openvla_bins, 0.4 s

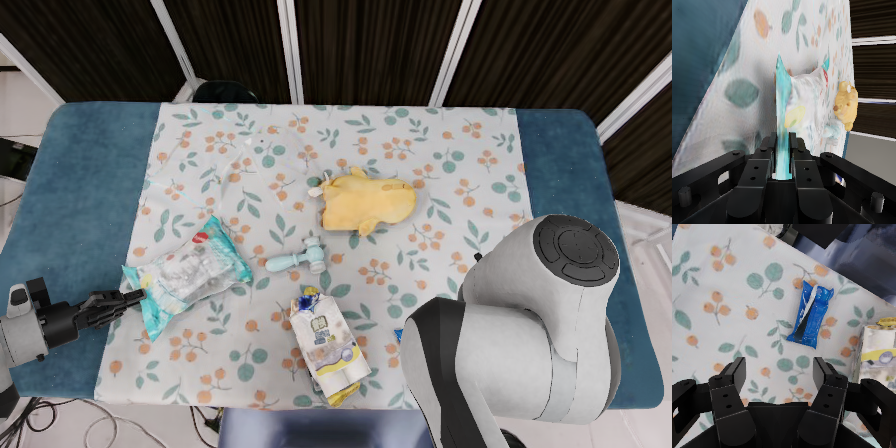R 199 146 638, 0 38 92, -89 42 -18, 60. L -400 148 802, 76 -25 61, 40 -56 -73, 10. Camera 842, 0 -38 -92

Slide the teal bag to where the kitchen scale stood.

128 128 128 128 128 128 180 128 128 128 127 127 129 0
